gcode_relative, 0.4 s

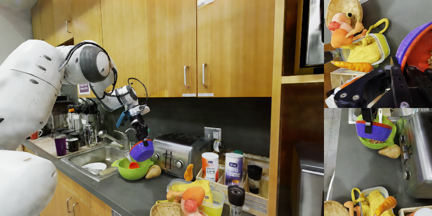R 591 47 228, -27 -53 -80, 40 70 -59, 7. Camera -91 -391 489, 89 44 -9, 44 -90 -3

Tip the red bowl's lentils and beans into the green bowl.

G91 G1 X22.1 Y21.5 Z3.9 A-11.0 B5.0 C10.3 S0.0
